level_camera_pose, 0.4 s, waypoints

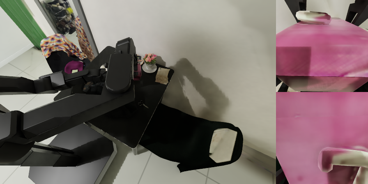R -34 588 524, 3 99 16, -5 -15 99, 88. L -108 634 526, 99 9 7, 7 1 -100, 96. Camera 805, 0 85 52, 100 0 0
R492647381503599516495485599088 L473659381599509507507501400096

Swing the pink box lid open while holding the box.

R492647381503599516495485599060 L474657379599508506506500400096
